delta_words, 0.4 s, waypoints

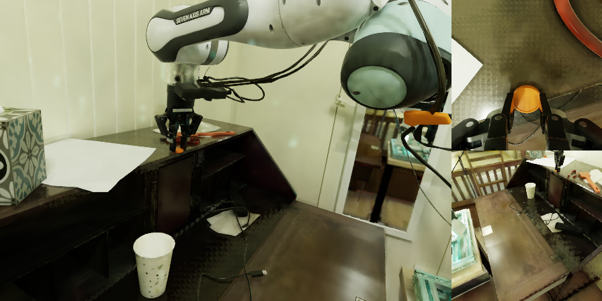R -110 222 744, 0 100 0, 76 0 65, 30. Camera 495, 3 28 96, 99 -10 0

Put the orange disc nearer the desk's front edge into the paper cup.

R up 22 near 46 ccw 3 close 30
